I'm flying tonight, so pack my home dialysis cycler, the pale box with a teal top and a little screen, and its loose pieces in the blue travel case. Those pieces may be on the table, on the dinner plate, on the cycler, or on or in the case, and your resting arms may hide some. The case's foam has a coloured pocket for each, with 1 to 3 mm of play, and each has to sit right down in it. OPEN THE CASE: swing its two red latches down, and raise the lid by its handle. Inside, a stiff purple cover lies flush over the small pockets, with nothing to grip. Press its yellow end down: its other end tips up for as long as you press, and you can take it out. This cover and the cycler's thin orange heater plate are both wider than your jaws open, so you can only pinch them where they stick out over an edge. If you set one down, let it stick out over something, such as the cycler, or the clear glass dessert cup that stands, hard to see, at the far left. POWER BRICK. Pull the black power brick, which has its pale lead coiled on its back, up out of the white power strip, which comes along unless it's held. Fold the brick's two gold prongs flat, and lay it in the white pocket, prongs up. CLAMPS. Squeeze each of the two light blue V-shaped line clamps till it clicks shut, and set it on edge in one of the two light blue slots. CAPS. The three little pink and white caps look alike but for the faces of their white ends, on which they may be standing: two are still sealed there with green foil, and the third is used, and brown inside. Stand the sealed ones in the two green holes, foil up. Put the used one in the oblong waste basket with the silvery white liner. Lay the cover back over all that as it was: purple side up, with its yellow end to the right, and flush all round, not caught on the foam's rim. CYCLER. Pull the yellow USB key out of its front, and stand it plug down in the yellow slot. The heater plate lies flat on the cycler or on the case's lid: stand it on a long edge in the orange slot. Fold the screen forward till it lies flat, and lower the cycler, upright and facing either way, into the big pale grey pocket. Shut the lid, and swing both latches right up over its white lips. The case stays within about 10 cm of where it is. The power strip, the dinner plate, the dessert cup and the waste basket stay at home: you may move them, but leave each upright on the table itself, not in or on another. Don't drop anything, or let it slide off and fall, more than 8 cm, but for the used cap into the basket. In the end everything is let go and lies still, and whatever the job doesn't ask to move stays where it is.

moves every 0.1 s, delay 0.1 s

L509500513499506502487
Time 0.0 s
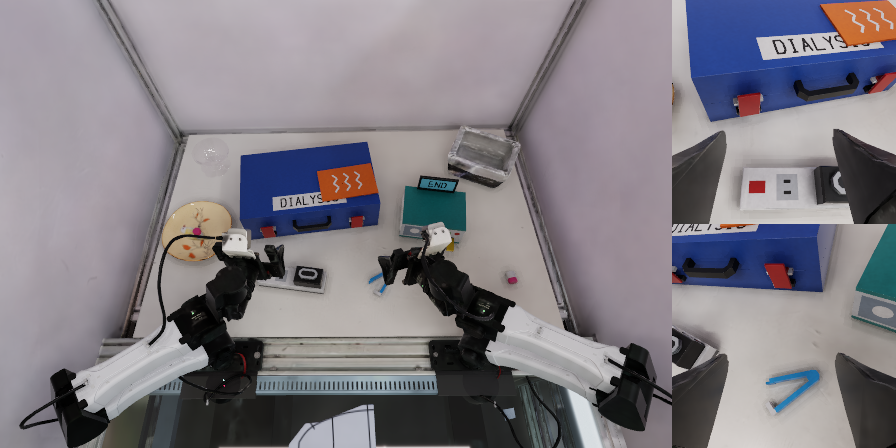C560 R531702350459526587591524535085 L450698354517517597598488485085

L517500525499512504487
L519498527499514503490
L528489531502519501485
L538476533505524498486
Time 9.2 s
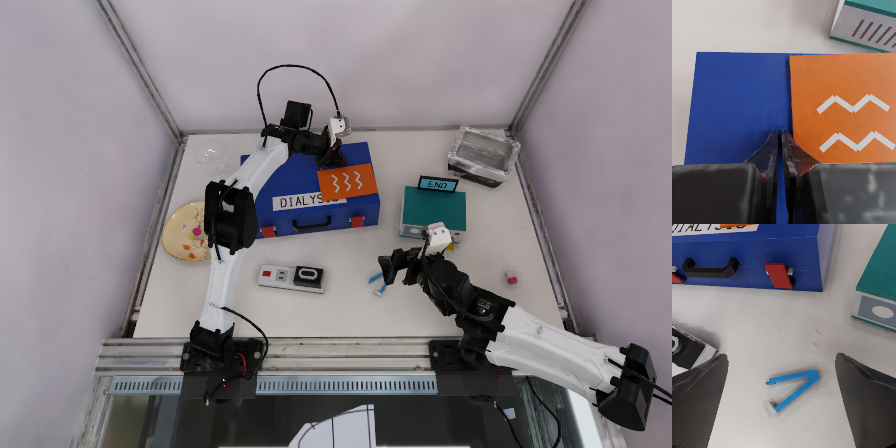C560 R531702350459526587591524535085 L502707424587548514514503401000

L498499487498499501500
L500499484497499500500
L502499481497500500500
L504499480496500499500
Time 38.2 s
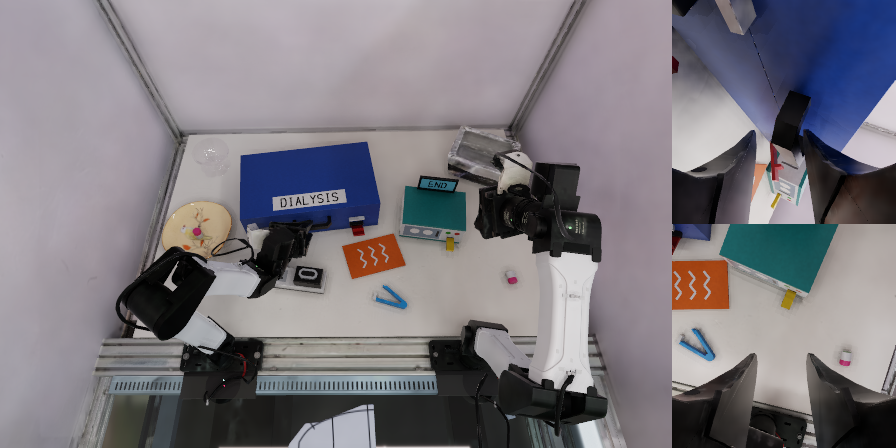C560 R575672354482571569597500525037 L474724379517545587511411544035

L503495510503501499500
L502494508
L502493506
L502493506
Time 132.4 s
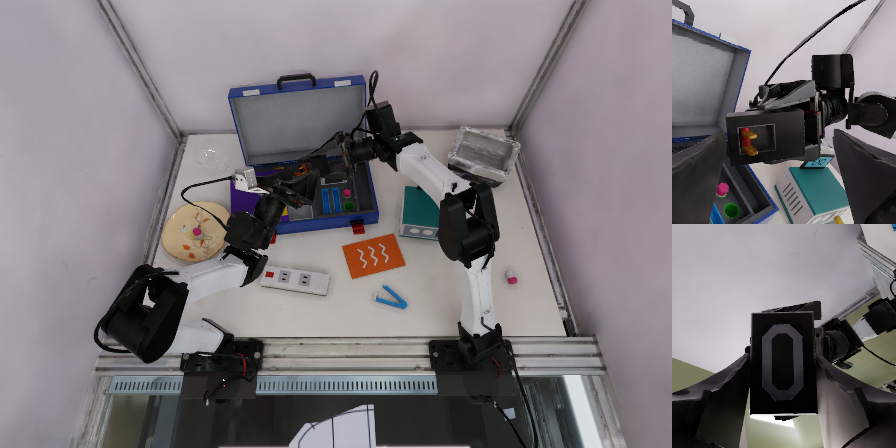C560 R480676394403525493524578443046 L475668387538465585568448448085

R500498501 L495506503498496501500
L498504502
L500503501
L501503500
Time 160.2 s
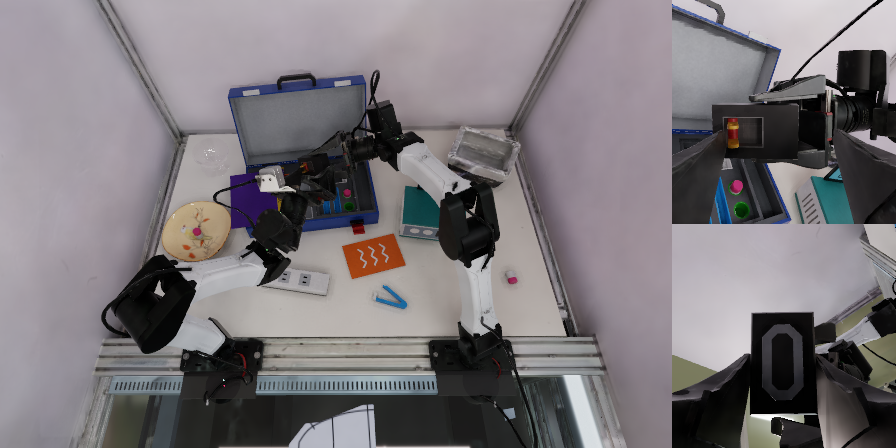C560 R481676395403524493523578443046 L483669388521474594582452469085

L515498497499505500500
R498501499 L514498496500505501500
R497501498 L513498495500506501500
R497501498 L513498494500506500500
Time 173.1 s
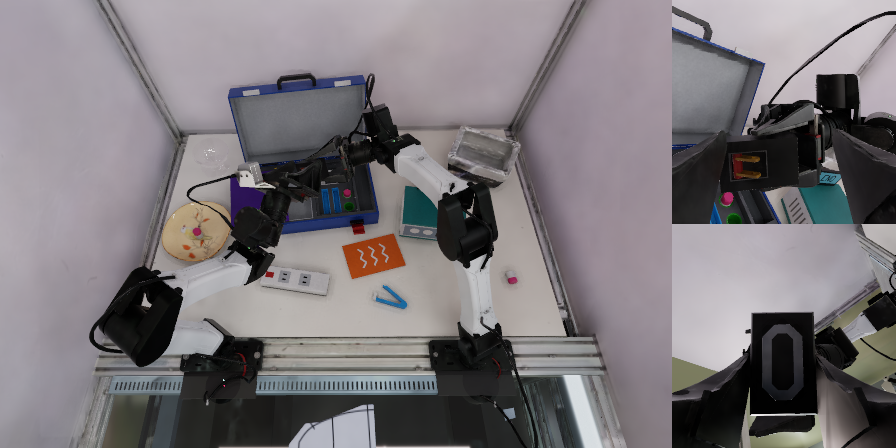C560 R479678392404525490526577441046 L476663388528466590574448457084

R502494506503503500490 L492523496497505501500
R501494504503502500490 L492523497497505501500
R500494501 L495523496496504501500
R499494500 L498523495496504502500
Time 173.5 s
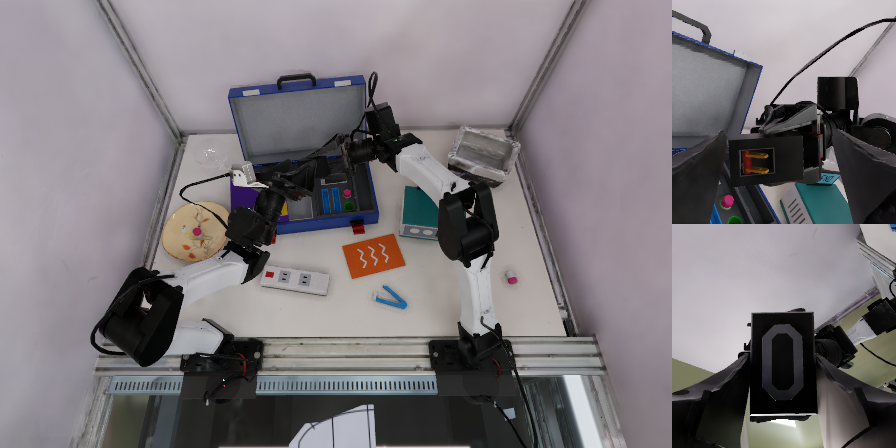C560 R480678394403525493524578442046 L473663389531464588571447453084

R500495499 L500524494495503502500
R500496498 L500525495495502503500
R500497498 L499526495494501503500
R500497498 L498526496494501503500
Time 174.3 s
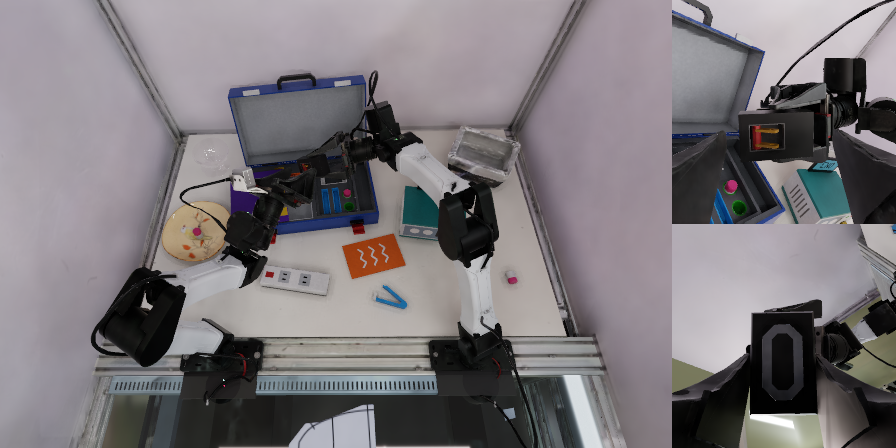C560 R480677395403525494524578443046 L473669387534467588570447453084

R500498499
R500498499
R501498499
R501498499
R500498499
R500498499
R500498499 L500502501
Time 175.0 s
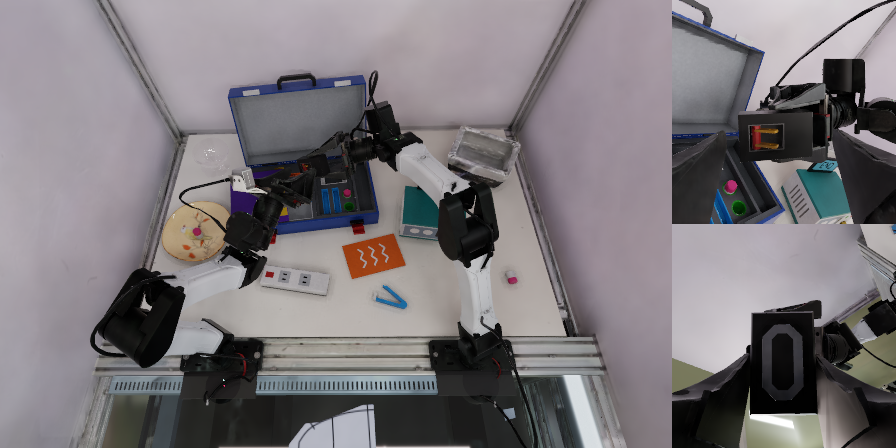C560 R480677395403525494524578443046 L473668387534467588570447453084

R501498499 L500502501
R500498499
R500498499
hold
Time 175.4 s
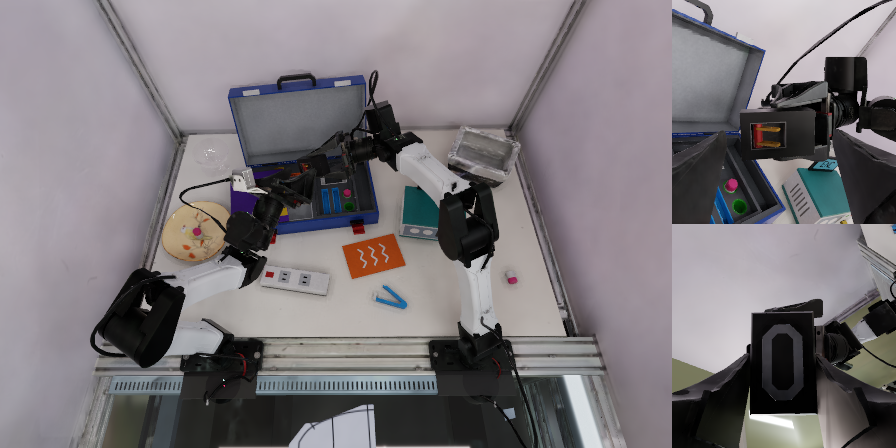C560 R480677394403525494524579443046 L473669387534468588570446453084

hold
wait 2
L508498495499498501500
L516497491498495503500
L515496491499495503500
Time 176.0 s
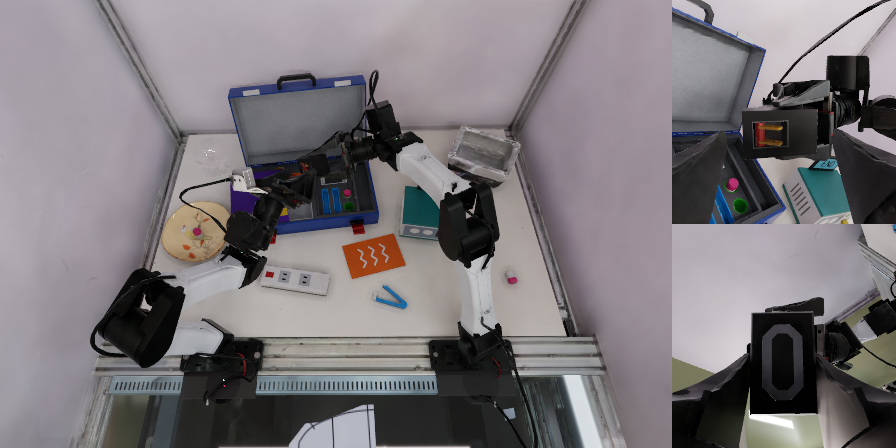C560 R480676394403525494524579443046 L473669387534468588571446454084

L515492492499493504500
L509489496500490504500
L508486497500489503500
L510482497502491503500
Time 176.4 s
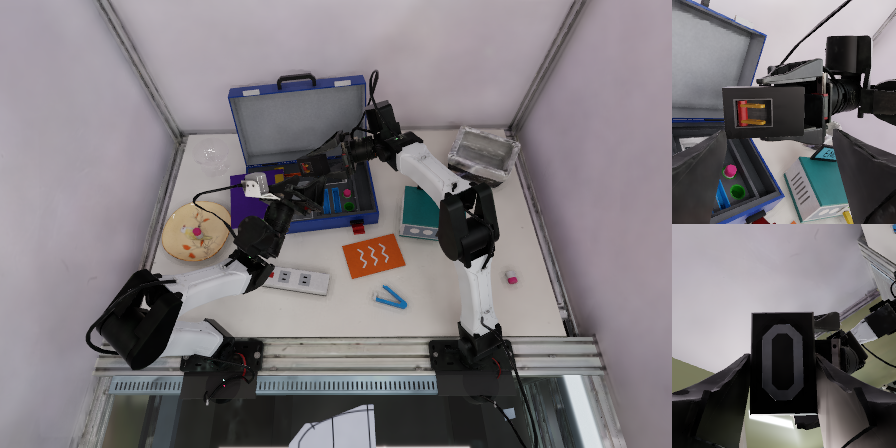C560 R480676394403525494524579443046 L479671383533473591575449458084

L507483499502491502500
L505484501502491502500
L505486501501493501500
L505490504501495501500
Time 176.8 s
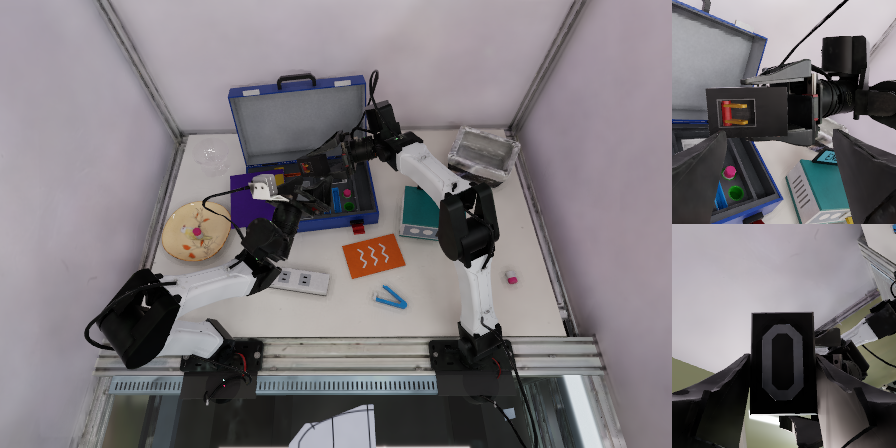C560 R480676394403525494524579443046 L482669382528473592579451462084

L505494508500496500500
L505495509500496500500
L505494507
L504490504
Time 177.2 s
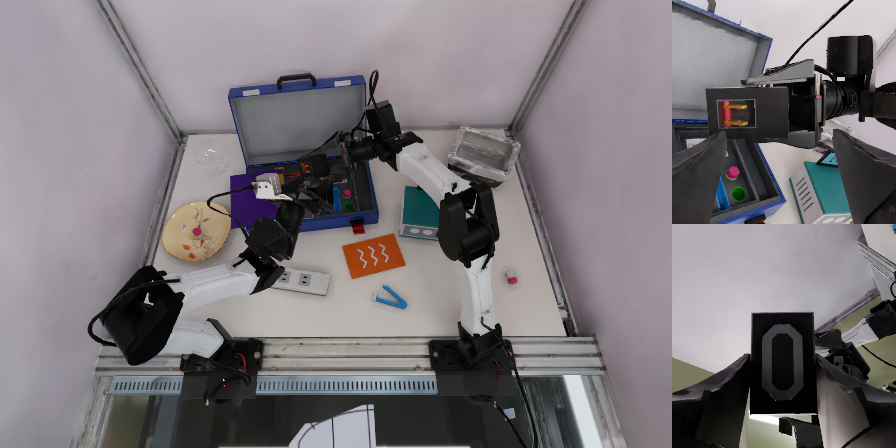C560 R480676394403525494524579443046 L482670383526475593580452465084

L503489503
L503488503
L504488502
L504490502
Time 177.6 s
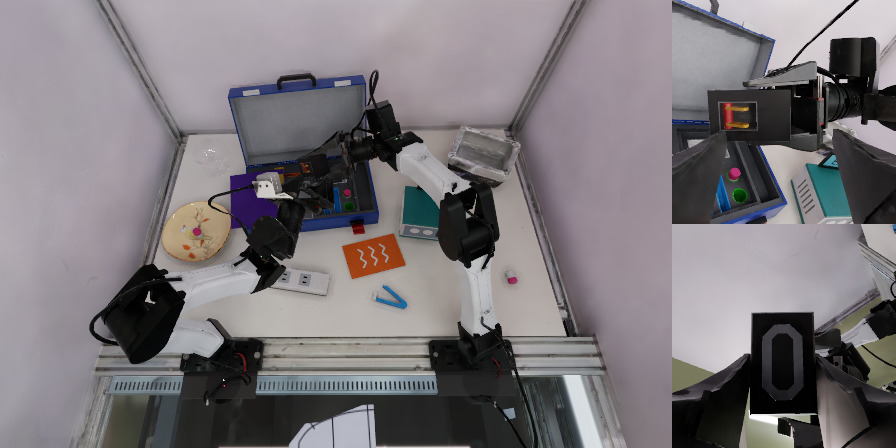C560 R480676394403525494524579443046 L482669384524475594581452466084

L503496500
hold
hold
hold
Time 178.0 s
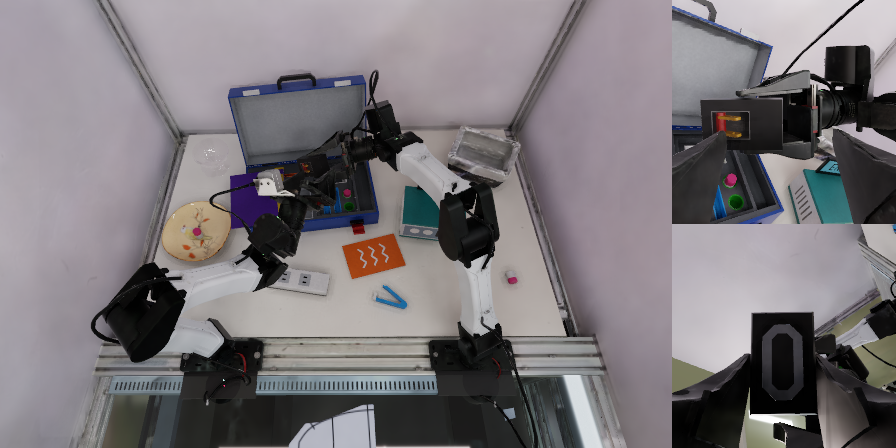C560 R480676394403525494524579443046 L483667384523474594581452466084

hold
L502500501
L503501503
L504501504
L504500504501501499500
L504497503
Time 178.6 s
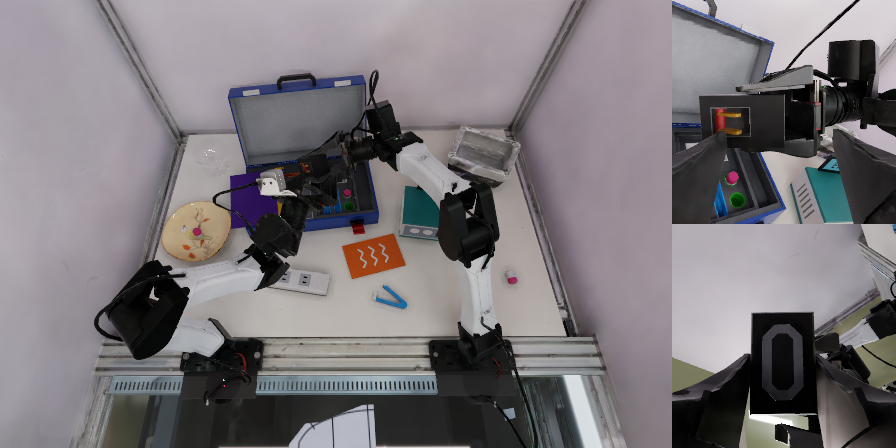C560 R480676394403525494524579443046 L484669385524475594581452467084

L504496503502502498500
L504494504502502497500
L504494504502502497500
L506494503502503497500
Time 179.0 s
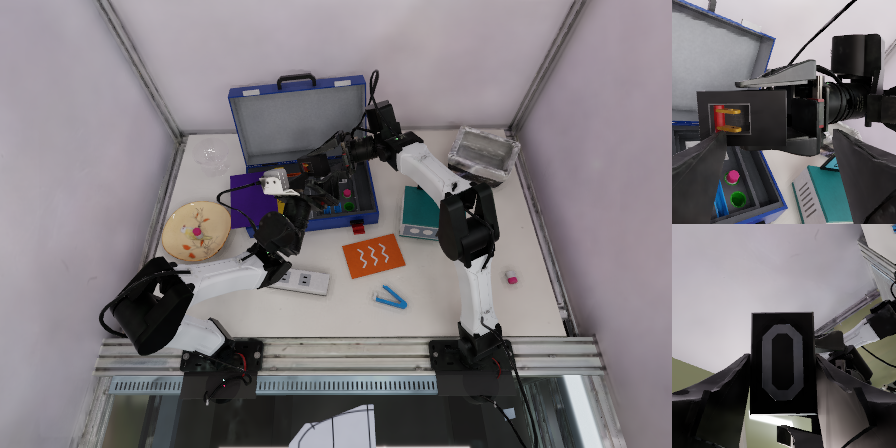C560 R480676395403525494524579443046 L485670386524476594582453467084

L507495503502503497500
L507495503502503497500
R498500498 L508496503501503497500
R497500497 L506496502501503497500
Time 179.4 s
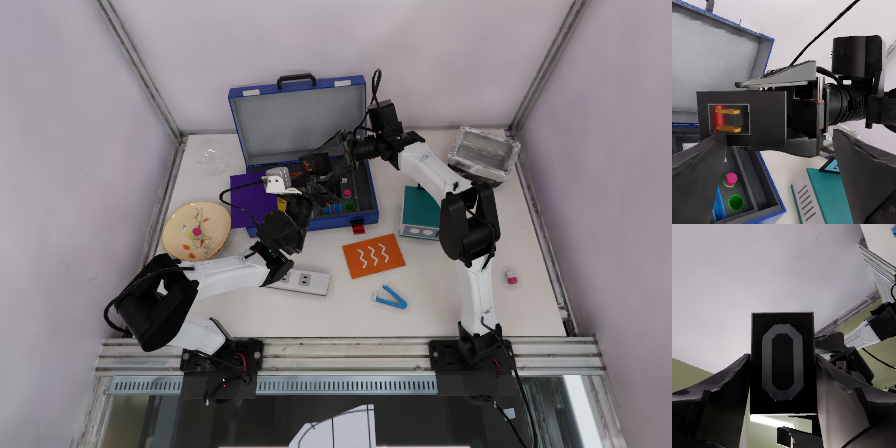C560 R481676396403525496523579443046 L486670387524476594582453467084

R497500496 L505496501501503498500
R497500495 L505496500501504498500
R497499495 L505496500501504498500
R497499495 L505496500501504498500
R497499495 L505496500501504498500
R497500496 L505496500501504498500
R497500496 L505496500501504498500
R498500496 L505497500501504498500
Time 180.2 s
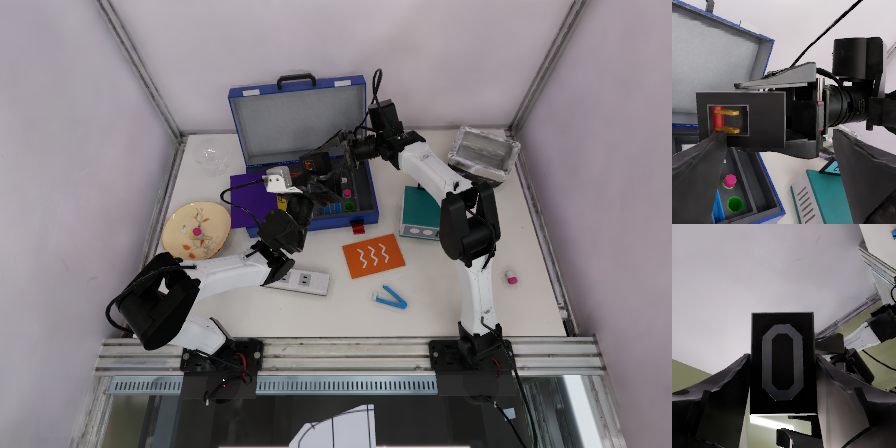C560 R482677396403526496523579443046 L486670387523475594582452467084

R498499495 L505498499501503498500
R498499495 L505498499501503499500
R498499495 L505498498
R498499495 L505498498
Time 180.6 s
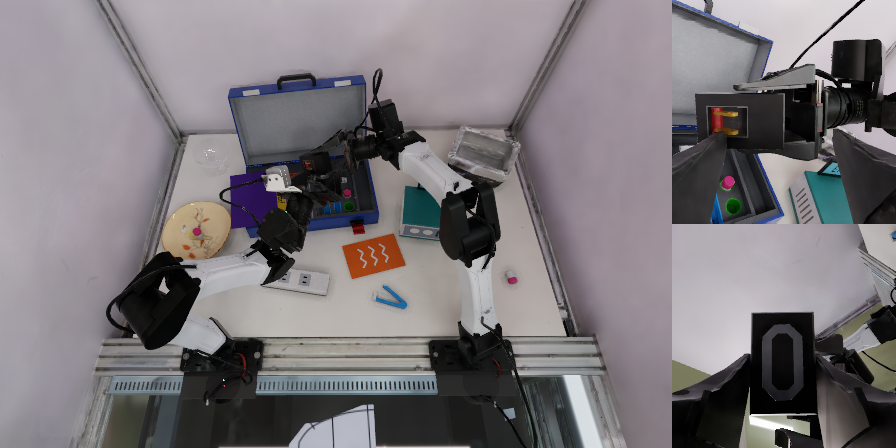C560 R482677396403526497523579443046 L486670388523475594581452467085

R498499495 L505498498
R498499495 L505498498
R498499495 L505498498
R498499495 L505498498
R498500495 L505498498
R498500495 L503497494501503499500
R498500495 L502496490501503499500
R498500495 L499494487501503500500
R498500495 L496493484501503500500
R498500495 L493493484
R498503497 L491494484
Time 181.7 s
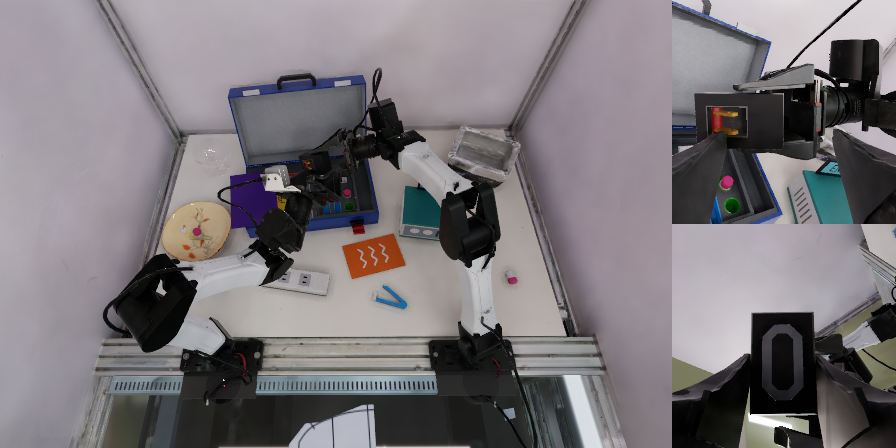C560 R481675396403525495523580444046 L486669387525475594581452466085

R500505499 L492494489
R502505502 L492494493
R502505503 L492493495
R502506503 L493492495
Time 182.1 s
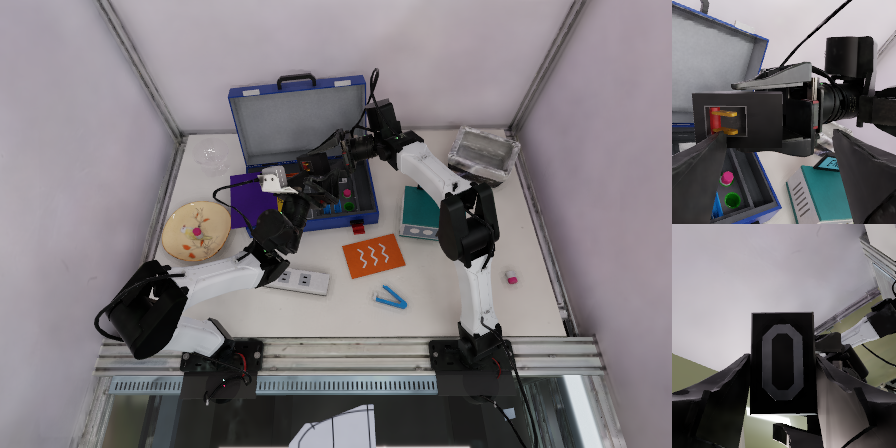C560 R480675394403524493523580444046 L485668385526476593580452465085

R502506503 L494492495
R502505503 L494491495
R502505503 L495492497
R502505503 L496492498502498498500
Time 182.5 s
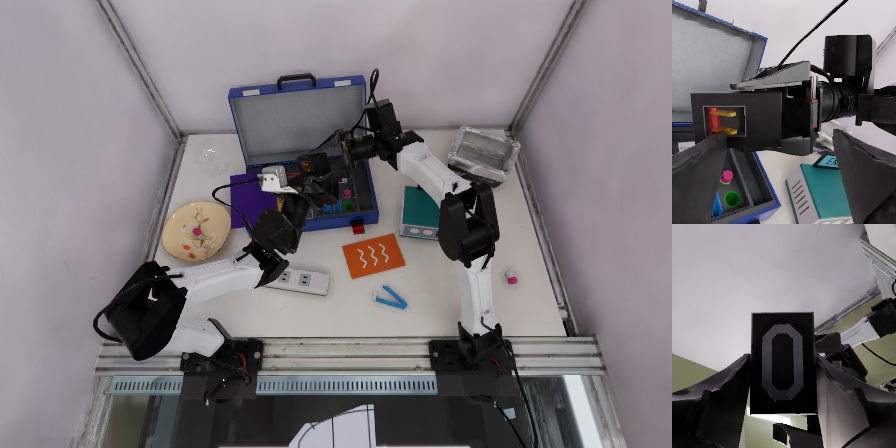C560 R480675394403524493524580444046 L485668385527476593580452464085

R502505503 L497493500502498498500
R502505503 L498494502502498498500
R502504503 L499494503502498498500
R501502502 L500492504503498498500
L500490505503498497500
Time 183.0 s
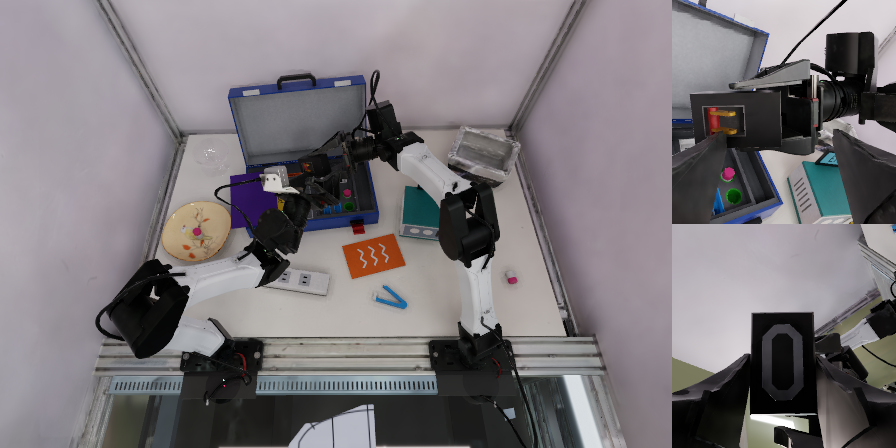C560 R481677395403525494524578442046 L486670386528478593581453465085

R499497500 L501490505504498497500
R499497498 L501490505504499497500
R498497496 L501490504504499497500
R497496495500497502490 L501489503503499497500
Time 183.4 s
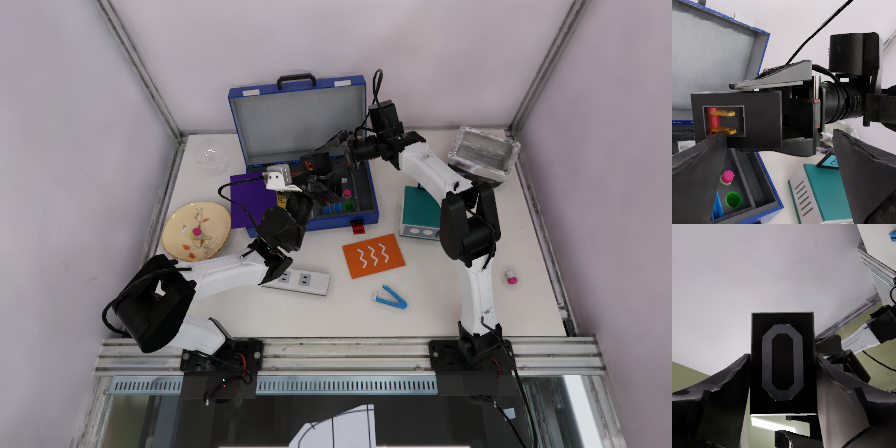C560 R482677397404527497523578442046 L487670388527477594581452465085

R496496493500496502490 L500489501503499497500
R496495492500496502490 L499489500503499497500
R495495492500496502490 L499489499503499497500
R495495492500496502490 L499489500503499497500
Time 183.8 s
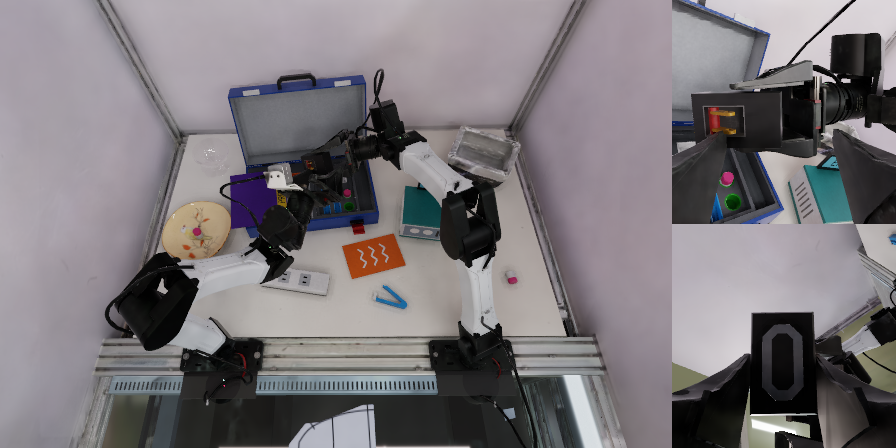C560 R482677397404527498523578442046 L487670388527477594581452465085

R495495492500496502490 L499489499503499497500
R495495492500496502490 L499489499503499497500
R495495492500496502490 L499489499503499497500
R495495492500496503490 L499489500503499497500
R495495492500496503490 L499489499503499497500
R495495492500496502490 L499489499503499497500
R495495491500496502490 L499488499503499497500
R495495491500496502490 L499488499503499497500
R495495492500496502490 L497488494503500497500
R495495492500496502490 L495488489503500497500
R495495492500496502490 L491488485503500497500
R495495492500496502490 L487489482503499497500
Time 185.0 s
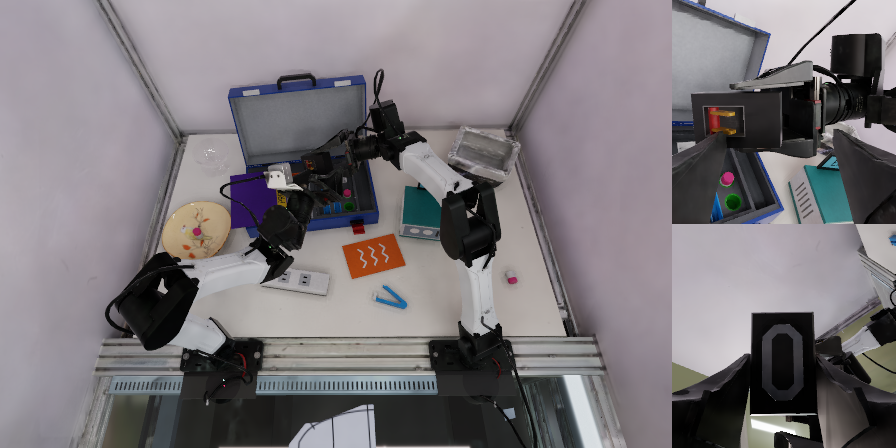C560 R482677397404526498523578442046 L487670388527477594581452465085

R496496493500496502490 L484491481503499497500
R498498496 L481493483503499497500
L478496492503501496500
R502501504 L475499499504503495500
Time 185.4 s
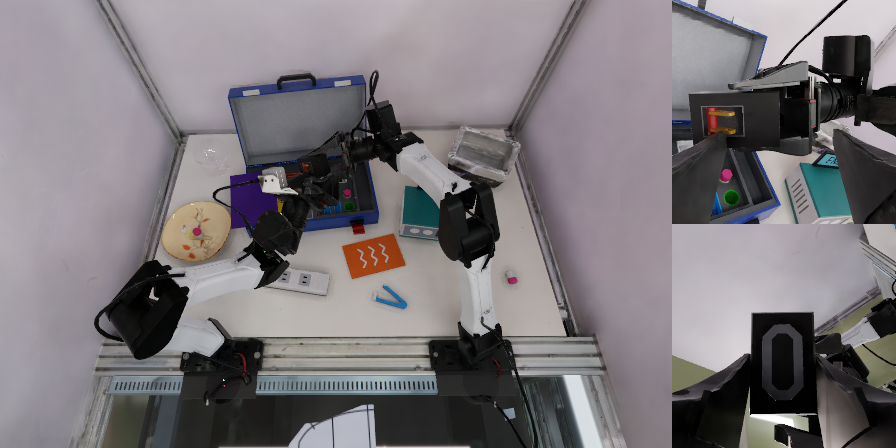C560 R480676394403524493524579443046 L485669384528476593579451464085

R504501506 L479500501504503496500
R504501506 L477501504504502495500
R504501504 L474502506503500495500
R503501503 L472503507503499495500
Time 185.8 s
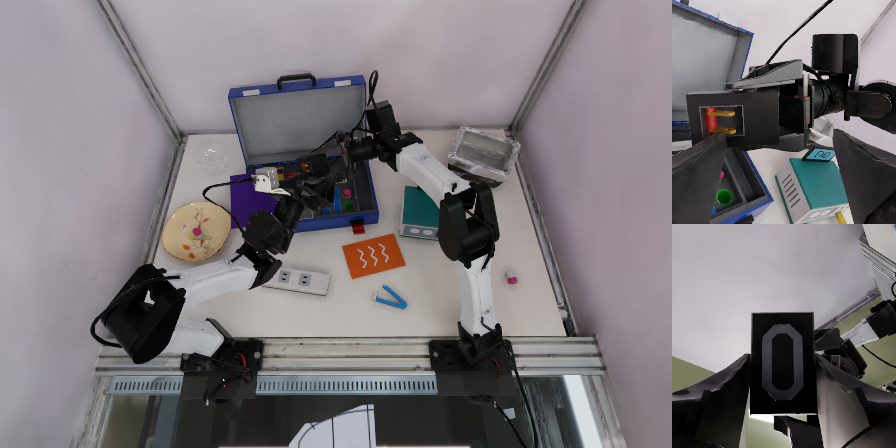C560 R480676394403525494524579443046 L484669384536473589573449455085

R503501502 L473503507503496496500
R503500501 L473503508502494497500
R504500501 L473505508502493498500
R503501502 L475507507502494498500
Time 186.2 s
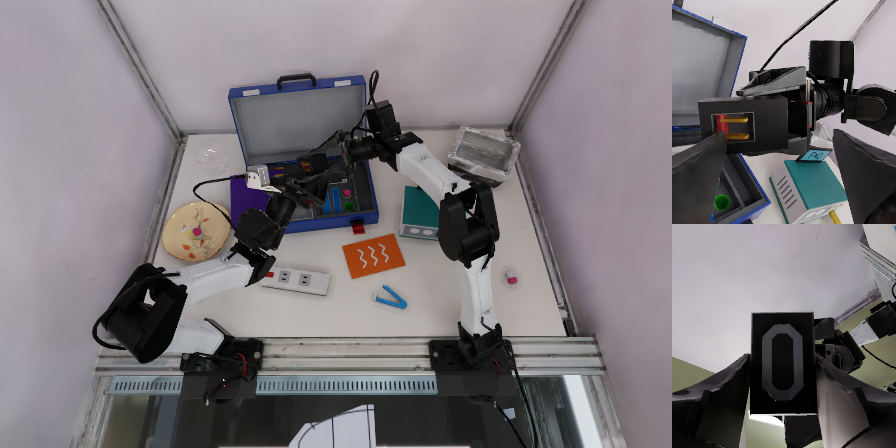C560 R480676395403525494523579443046 L482668386540470587568447450085

R503501501 L474508508502494497500
R503501503 L475510508501494498500
R504500506 L481517505498495500500
R504500507 L483519504496494501500
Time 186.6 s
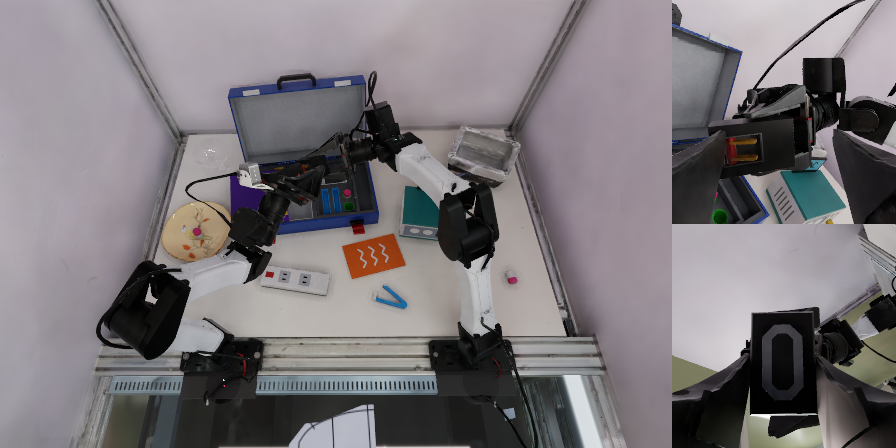C560 R480676393403525492525578442046 L479666387540464584565447446085

R503500506 L483519504495492502500
R503500506 L483520504495491502500
R502500506 L483519504495491502500
R502500506 L483519504495491502500
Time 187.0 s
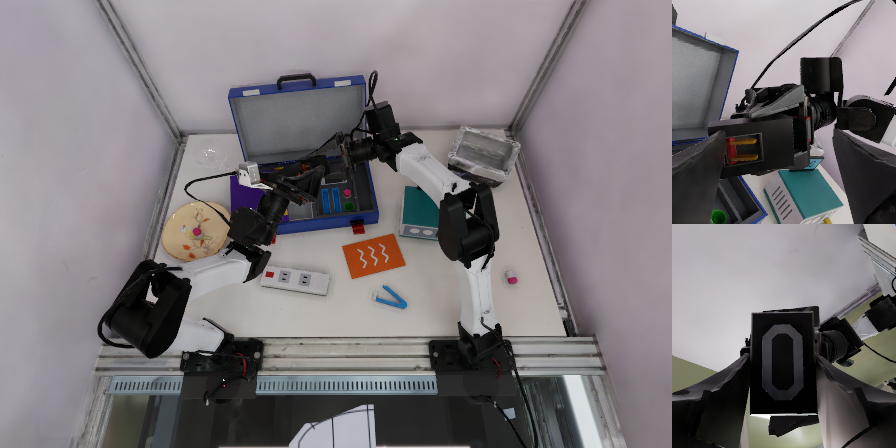C560 R480676393403525492524578442046 L479666387541463583564446444085

R502500506 L484519505495492502500
R502500505 L486518505495492502500
R501500505 L491511504497494502500
R500501504 L497504501499497502500
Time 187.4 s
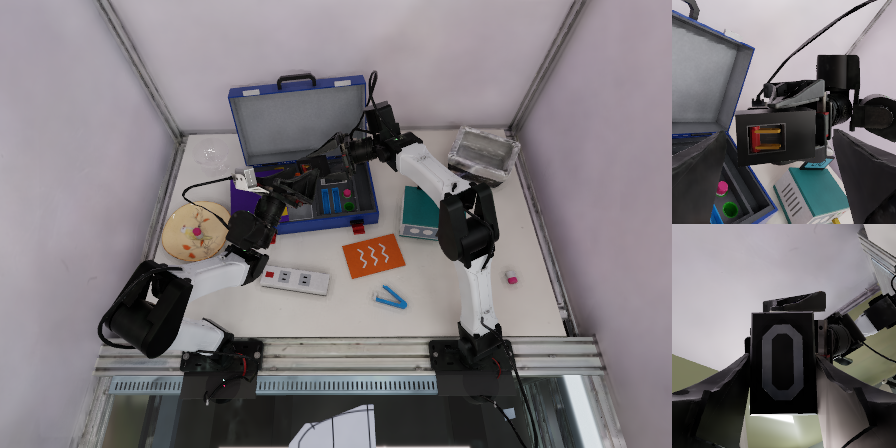C560 R480676393403524492524578443046 L475670388537466587567445450085

R500501504
R500501504 L502500499
R500502504 L503499498
R500502504 L503498498
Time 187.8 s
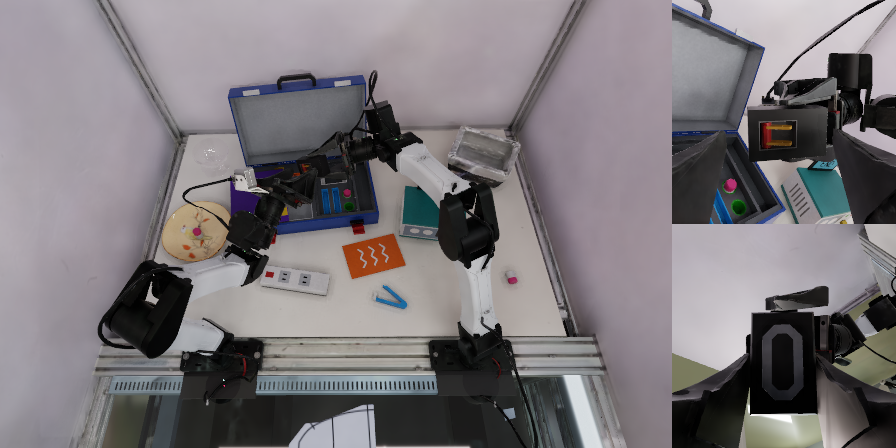C560 R480676393403524492524579444046 L474671389535467588569446452085

R500502503 L503498498
R500502503 L502498499
R500503503 L502498499
R500503503 L501498499
R500502502
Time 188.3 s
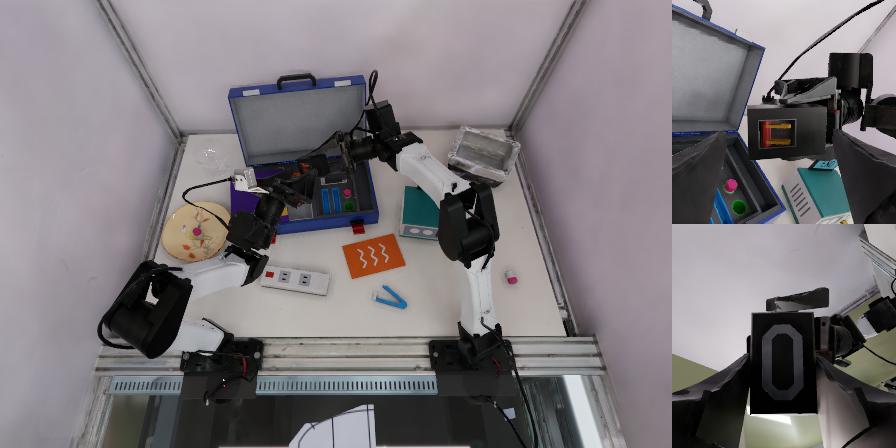C560 R480676394403524492524579444046 L474671389535467588569446452085

R500502501
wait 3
L503500502
L505500504501500500500
L507500505
L508501507
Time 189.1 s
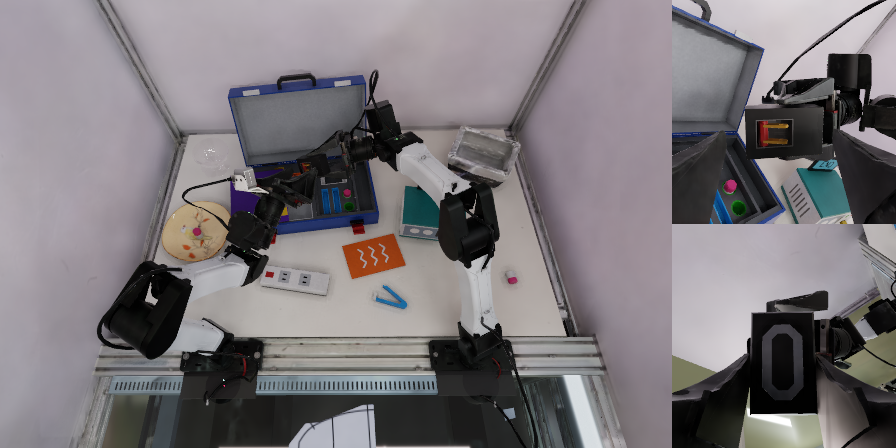C560 R480676394403524493524579444046 L474670388535467588569446452085

L508498509
L506493507504500499500
L504487505505500498500
L503484503506500497500
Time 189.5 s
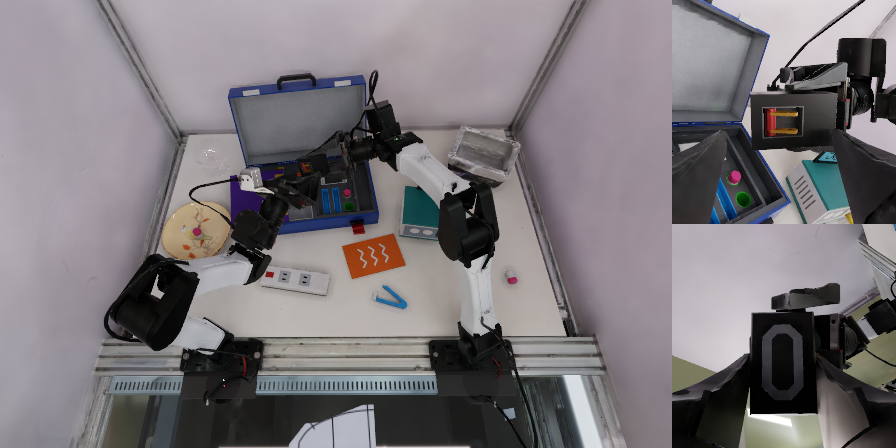C560 R480676394403524493524579444046 L476675390536471589570446454085

L502483503506500497500
L502484503506500497500
L502485503505500497500
L502488502504500498500
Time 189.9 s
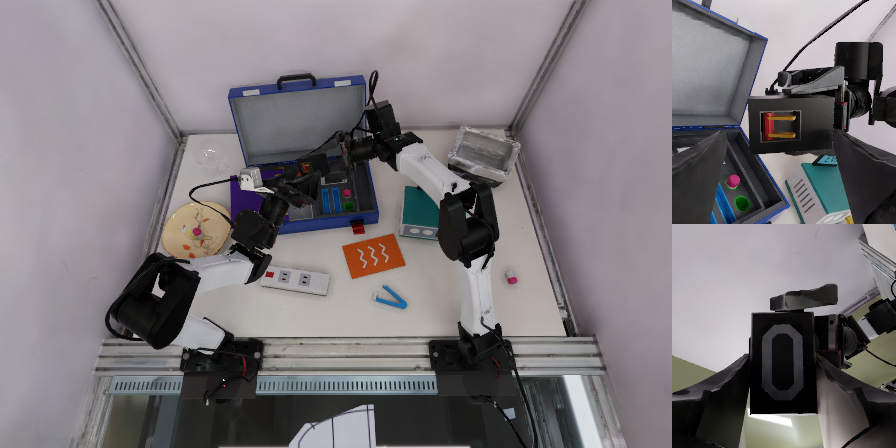C560 R480676394403524493524579444046 L476674390536469588570446453085

L501492501503500499500
L501496500
hold
hold
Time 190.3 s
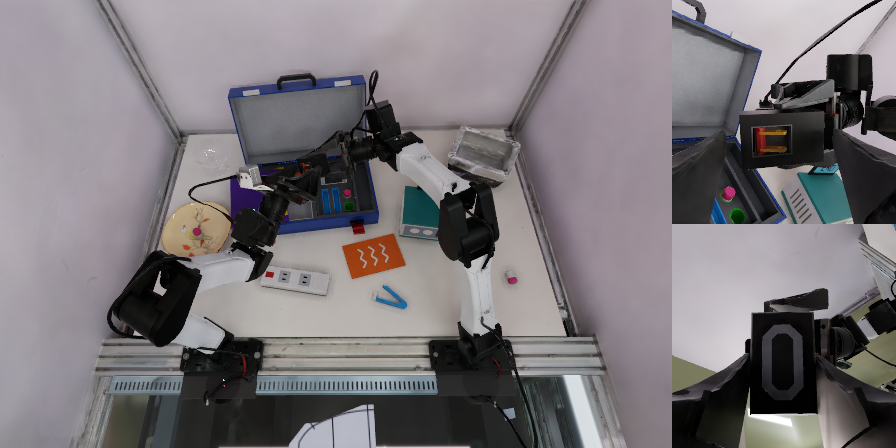C560 R480676394403524493524579444046 L476671391535465587569447451085

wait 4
L502500500
L503499500499499500500
L504499499
L504499499
L502502501498498501500
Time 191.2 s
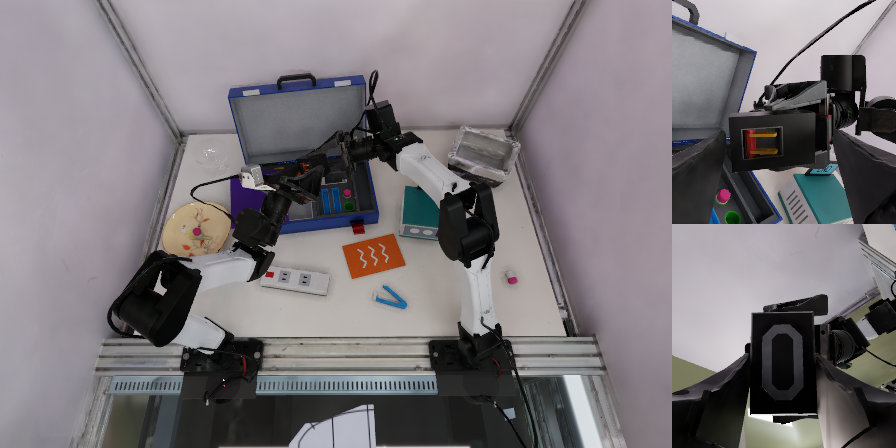C560 R480676394403524493524579444046 L478669390536464586569447450085

L501502502497497501500
L501504504496494504500
L503505506495491506500
L502506506496492506500
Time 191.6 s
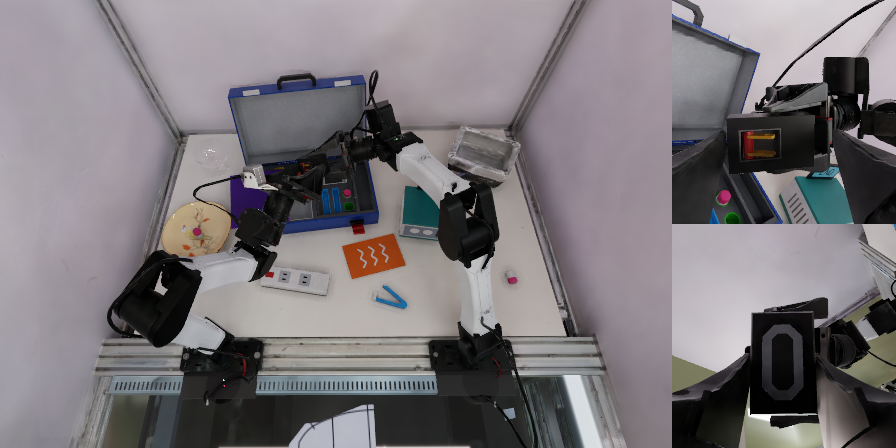C560 R480676394403524493524579444046 L478669391532465588571447453085

L501506505496492506500
L500506505496493506500
L500507505496493505500
L499508506496493505500
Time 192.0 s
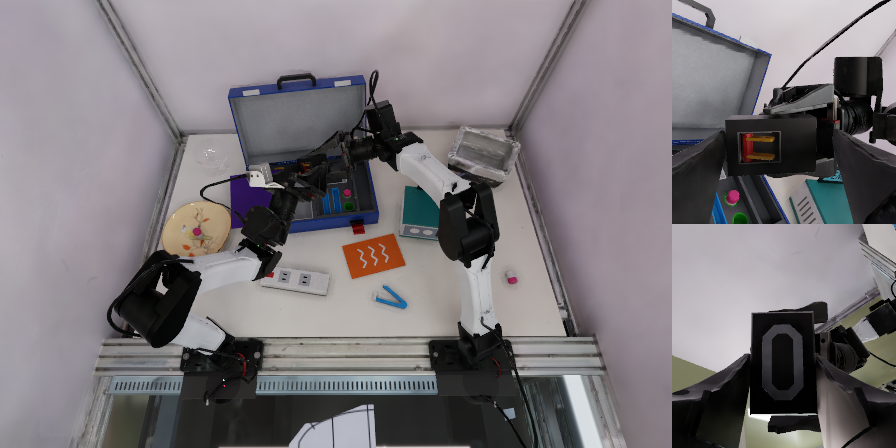C560 R480676394403524493524579444046 L479669392528468591576450459085

L499508504496495504500
L498508504496497504500
L498508503497498503500
L498508502497499503500
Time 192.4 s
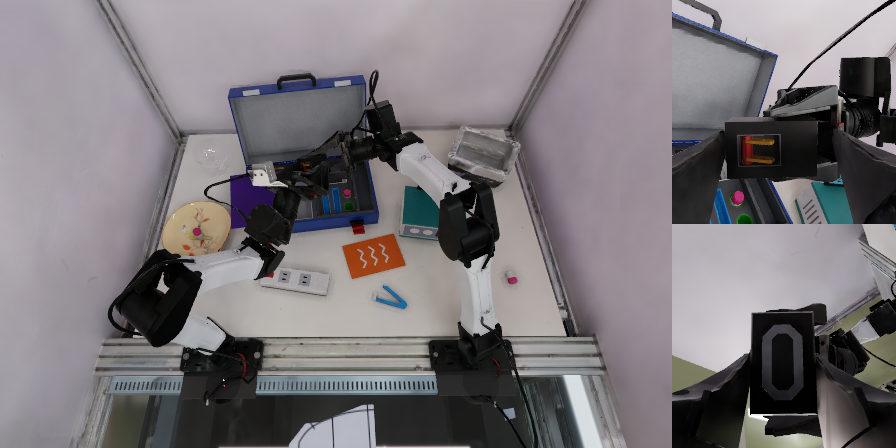C560 R480676394403524493524579444046 L480669392525470592579451462085

L498507501497499502500
L498507501497499502500
L499506501
L499503501
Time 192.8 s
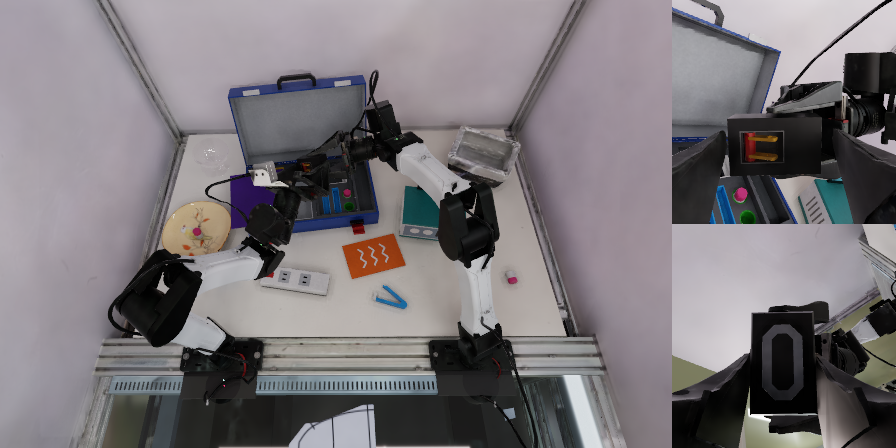C560 R480676394403524493524579444046 L480671393525472593580452464085

hold
hold
L499498499
L499497499
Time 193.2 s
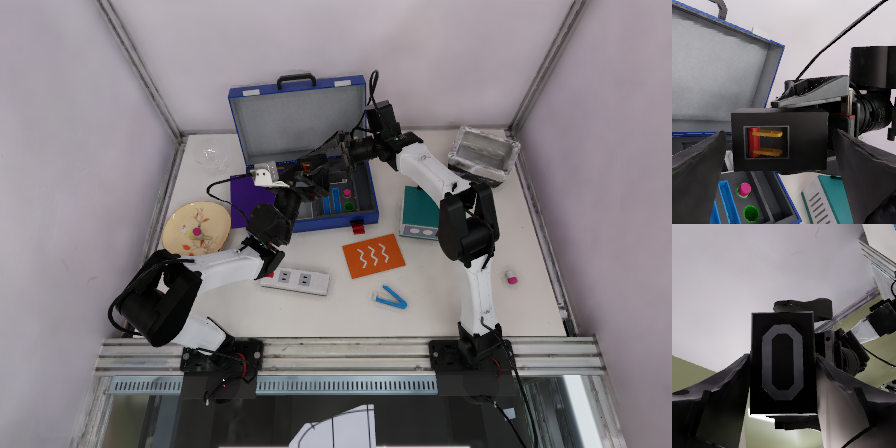C560 R480676394403524493524579444046 L480672393525474593581452465085

L499497499
L499497499
L500497499
L500497499
L500498499
L499498499
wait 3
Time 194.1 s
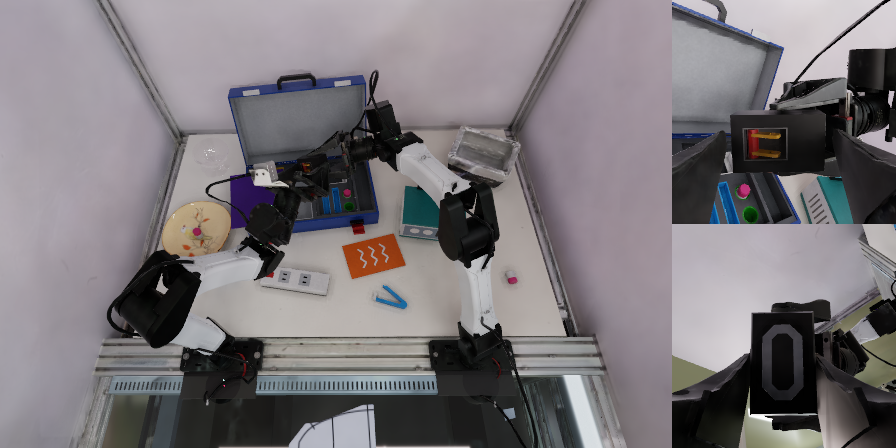C560 R480676394403524493524579444046 L480671393525473593580452465085

hold
hold
L500501500500500500460
L500501500500500500460
L501501500501500500460
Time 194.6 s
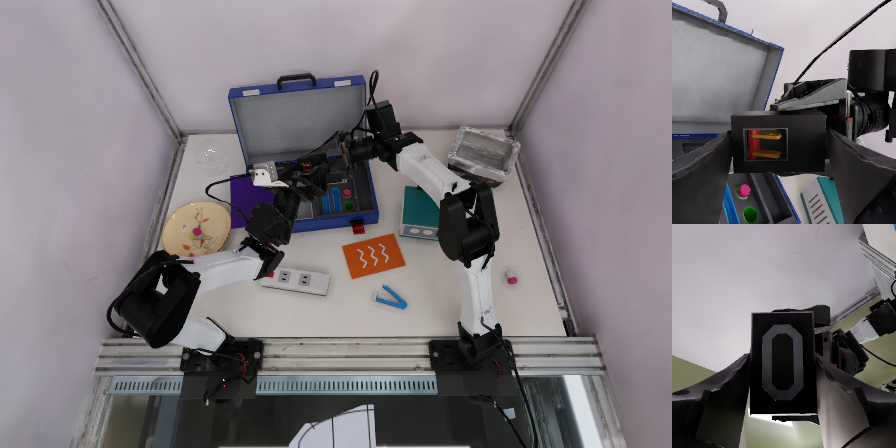C560 R480676394403524493524579444046 L479671393525473593580452465073

L500500500501500500460
L500501500500500500460
L500500501500500500460
L500500500
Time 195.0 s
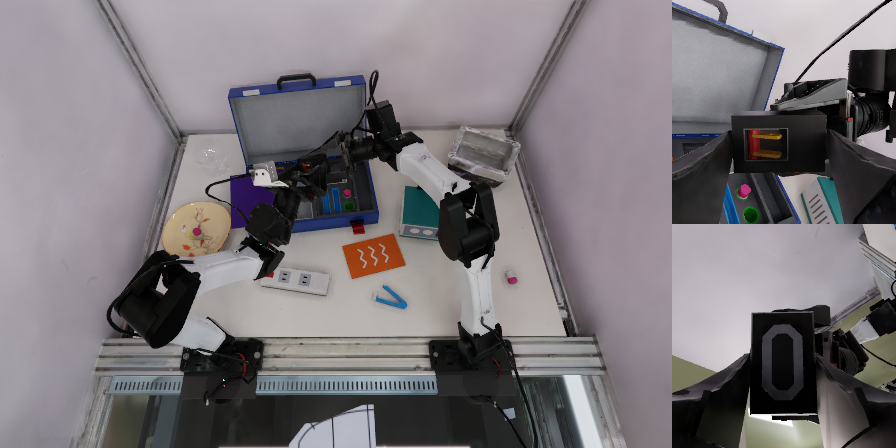C560 R480676394403524493524579444046 L479671393525473593580452465072

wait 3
R500500500500501499521
R500500500500501499521
R500500500500501499520
hold
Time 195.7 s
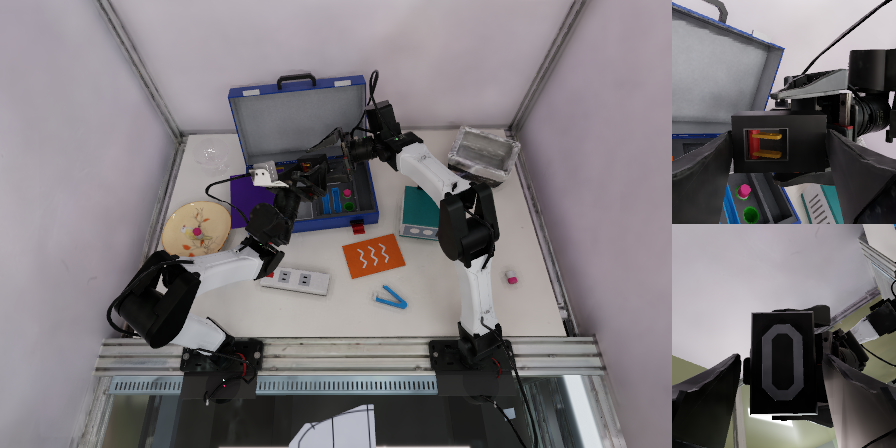C560 R480676394403524493524579443064 L479671393525473593580452465072

hold
hold
hold
R512497502
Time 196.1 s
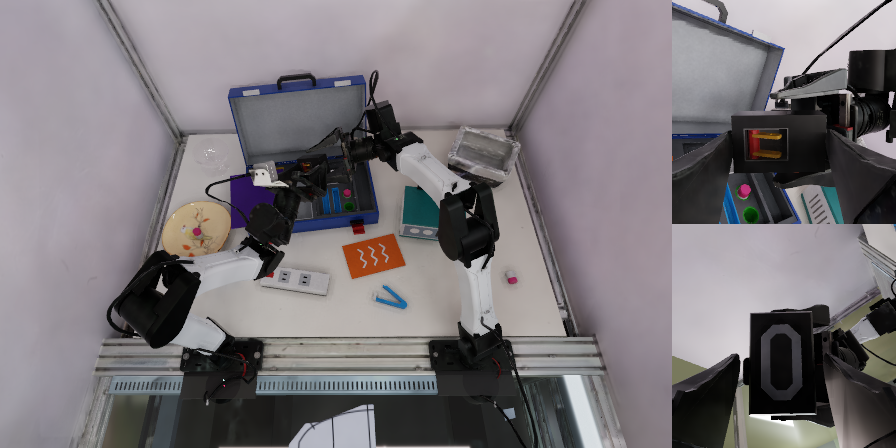C560 R480676394403525493524579443065 L479671393525473593581452465072

R523494502
R533491502
R541487500503499500500
R543483489509497496500 L500501499
